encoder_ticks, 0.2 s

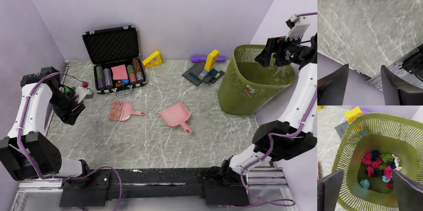R joints -32 95 116 -59 -39 -26, 391 -438 379, 85 21 -48, 23 -97 0, 79. L joints 14 83 75 -78 8 62, 231 369 170, 11 -13 -99, -75 -66 0, 52. Camera -124 7 858, 52 -3 -86, -2 -100 2
1688,3130,3368,1374,1609,1751,79,2207,2988,2904,1157,2141,2750,52

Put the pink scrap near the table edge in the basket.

1688,3128,3369,1375,1610,1749,80,2207,2988,2904,1157,2141,2750,52
